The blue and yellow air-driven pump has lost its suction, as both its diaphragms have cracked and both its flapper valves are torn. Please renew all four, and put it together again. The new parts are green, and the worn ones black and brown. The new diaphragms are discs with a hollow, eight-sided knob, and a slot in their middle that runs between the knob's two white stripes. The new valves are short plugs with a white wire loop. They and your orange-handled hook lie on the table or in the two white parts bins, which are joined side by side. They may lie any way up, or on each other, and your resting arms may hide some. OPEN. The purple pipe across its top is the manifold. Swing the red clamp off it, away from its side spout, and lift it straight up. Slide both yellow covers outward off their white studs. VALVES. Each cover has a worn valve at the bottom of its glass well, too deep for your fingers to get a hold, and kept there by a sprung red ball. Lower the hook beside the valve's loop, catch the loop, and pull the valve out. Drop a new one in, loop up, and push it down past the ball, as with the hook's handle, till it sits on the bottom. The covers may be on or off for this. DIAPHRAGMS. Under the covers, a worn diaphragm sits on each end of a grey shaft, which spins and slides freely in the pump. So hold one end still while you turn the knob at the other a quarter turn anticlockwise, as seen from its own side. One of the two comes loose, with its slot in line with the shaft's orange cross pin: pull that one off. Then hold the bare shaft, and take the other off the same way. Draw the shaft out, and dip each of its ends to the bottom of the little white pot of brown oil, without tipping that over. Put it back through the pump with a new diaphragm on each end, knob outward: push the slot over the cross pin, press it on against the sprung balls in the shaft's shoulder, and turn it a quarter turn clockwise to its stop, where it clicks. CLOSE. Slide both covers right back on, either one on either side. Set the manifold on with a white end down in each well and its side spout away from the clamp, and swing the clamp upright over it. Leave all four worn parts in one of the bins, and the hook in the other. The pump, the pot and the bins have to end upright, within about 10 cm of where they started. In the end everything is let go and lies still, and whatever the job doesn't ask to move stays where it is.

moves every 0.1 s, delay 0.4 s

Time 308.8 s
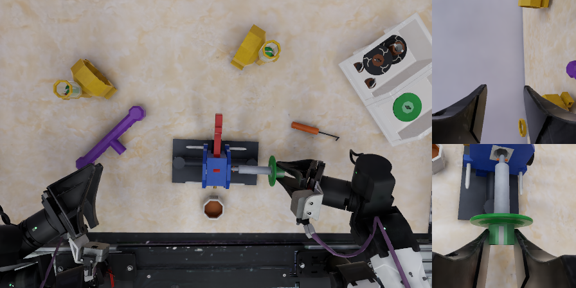C597 R537671214411542516505473596028 L448645221584511553499598482045

R492503501
R491503500500501500490
R490505499
R491506499
R491507499
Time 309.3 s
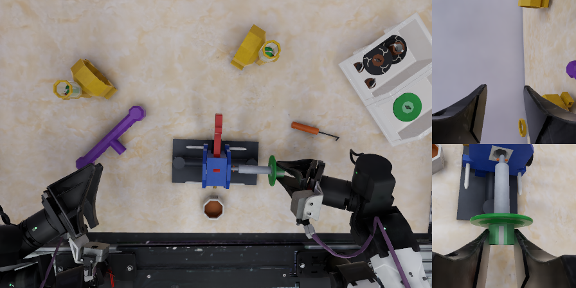C597 R536670215410541517505472596028 L448645221584511553499598482045

R492505499
R493505498
R493503498
R493503498
R493503497
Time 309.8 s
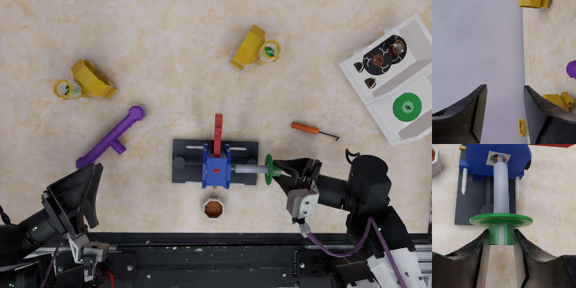C597 R535671215411542518506473596028 L448645221584511553499598482045

R493503497
R493501498
R493498499
R493497499502498501490
R493497499503498501490
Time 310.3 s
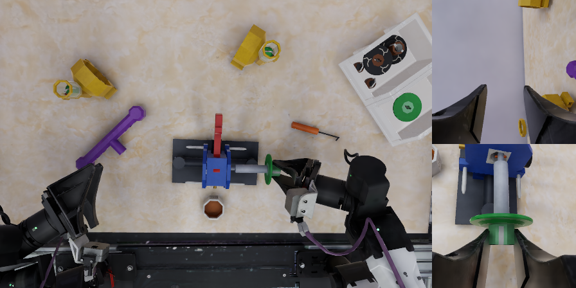C597 R535672215411543518507474596028 L448645221584511553499598482045

R493497499503498501490
R493497499503498501490
R493497499503498501490
R493496499503498501490
R496497499503498501490
